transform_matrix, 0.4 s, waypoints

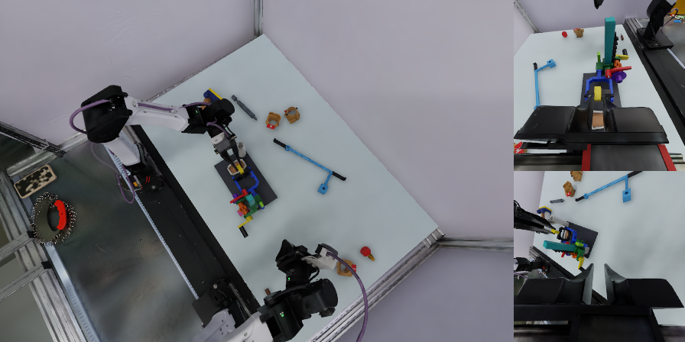R 280 -243 191, 59 57 -57, 35 -82 -46, 22. L 303 67 128, -5 -98 -19, -100 6 -5, 14. Camera 217 -169 955, 15 21 -97, 81 -59 0
right matrix: 0.731 0.346 0.588 0.280 -0.070 -0.819 0.569 -0.243 0.678 -0.458 -0.575 0.191; gripper: 0.022
left matrix: -0.062 -0.997 -0.054 0.303 -0.188 0.065 -0.980 0.067 0.980 -0.051 -0.191 0.128; gripper: 0.014

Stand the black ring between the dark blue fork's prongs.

right matrix: 0.730 0.358 0.582 0.280 -0.058 -0.816 0.576 -0.242 0.681 -0.454 -0.575 0.191; gripper: 0.023
left matrix: -0.057 -0.997 -0.046 0.301 -0.204 0.057 -0.977 0.067 0.977 -0.046 -0.206 0.121; gripper: 0.001
